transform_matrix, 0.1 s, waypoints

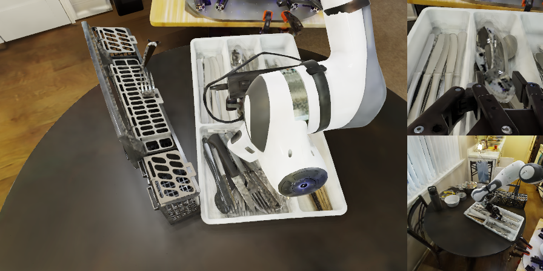R 419 -55 51, -87 -10 -49, -13 99 3, 38. Camera 825 -152 569, -46 -2 -89, -2 100 -1
matrix: -0.479 -0.132 -0.868 0.419 -0.091 0.991 -0.101 -0.055 0.873 0.031 -0.487 0.051; gripper: 0.038

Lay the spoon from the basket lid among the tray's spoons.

matrix: -0.472 -0.142 -0.870 0.418 -0.072 0.990 -0.122 -0.055 0.879 0.005 -0.477 0.047; gripper: 0.000
